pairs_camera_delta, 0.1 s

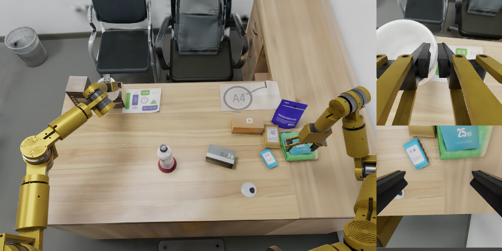R 473 105 1197, 2 43 90, 100 -1 -2, 91. L -356 -196 1363, -3 -19 98, 100 -10 1, 11. Camera 1324, -2 -45 -89

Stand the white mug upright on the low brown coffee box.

R: position x=+0 y=+0 z=+0 | L: position x=-18 y=-18 z=+26 rotation rx=+2.6 ry=+0.3 rz=+2.6 grip=-11
